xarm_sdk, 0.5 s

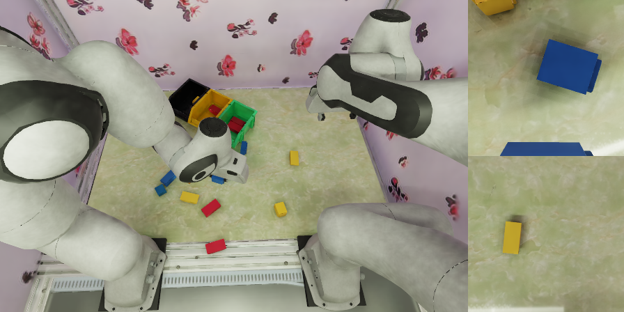R 327 -305 316, -2 -3 -100, 4 -100 3, 78. L 247 44 94, 0 0 -100, -32 -95 0, 42. Camera -115 1 851, 51 -1 -86, -2 -100 0
right.set_servo_cartesian([326.8, -304.6, 316.1, 178.3, 1.0, 2.0])
right.set_gripper_position(850)
left.set_servo_cartesian([246.8, 44.2, 94.3, -179.8, 0.1, -18.8])
left.set_gripper_position(459)

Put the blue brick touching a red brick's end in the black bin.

left.set_servo_cartesian([317.8, 68.8, 103.3, -179.9, 0.1, -7.2])
left.set_gripper_position(252)
